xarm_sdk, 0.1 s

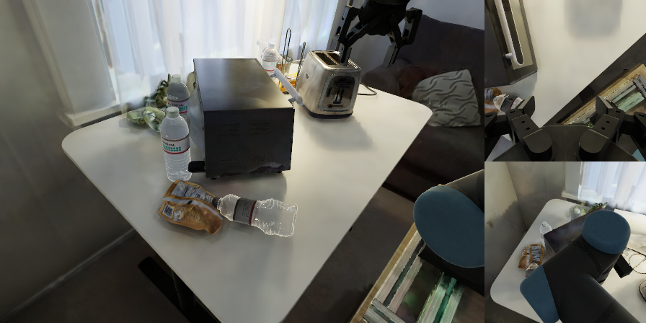R 330 -3 312, -2 -1 -100, -67 -74 2, 85. Camera 138 570 476, 52 -59 -62, -72 -69 6
arm.set_servo_cartesian([330.0, -3.5, 311.9, 179.0, 0.3, -42.4])
arm.set_gripper_position(850)

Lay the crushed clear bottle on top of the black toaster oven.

arm.set_servo_cartesian([332.6, 14.6, 303.3, 179.0, 0.3, -38.4])
